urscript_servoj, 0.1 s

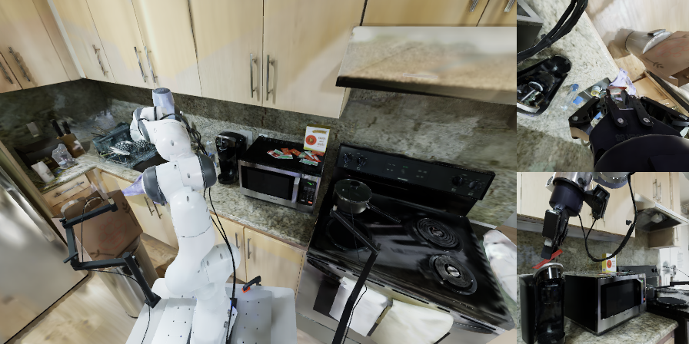R joints 31 6 -3 -87 2 111 -6, 592 323 389, 26 16 -95, -56 83 -1, 30. Camera -406 -220 956, 82 7 -57, 8 -100 0
servoj([0.5460, 0.1109, -0.0584, -1.5151, 0.0292, 1.9456, -0.0994])
rq_move(166)

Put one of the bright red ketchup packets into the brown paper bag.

servoj([0.6345, 0.2300, 0.0121, -1.3556, -0.0033, 1.8831, -0.0977])
rq_move(255)
